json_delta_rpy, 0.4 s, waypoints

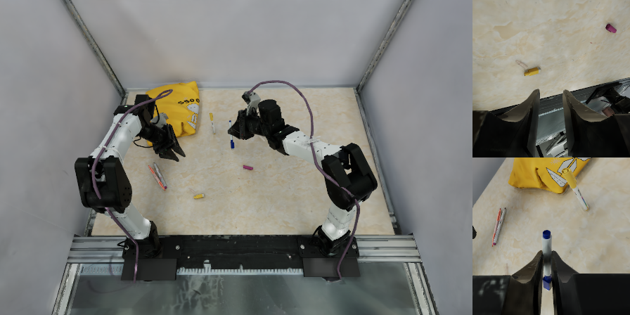R 387 22 176, 50 78 -37, 62 -62 -48, 8. L 300 214 148, 10 -43 -90, 30 -84 44, 25. Camera -164 -20 961, 48 3 -87, 0 -100 -3

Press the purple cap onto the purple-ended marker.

{"right": {"position": {"x": 83.5, "y": -0.3, "z": -17.4}, "rotation": {"roll": -2.7, "pitch": -33.0, "yaw": -17.5}, "grip": 0.00}, "left": {"position": {"x": 17.5, "y": 90.9, "z": -42.6}, "rotation": {"roll": 20.9, "pitch": 6.5, "yaw": 9.3}, "grip": 0.27}}
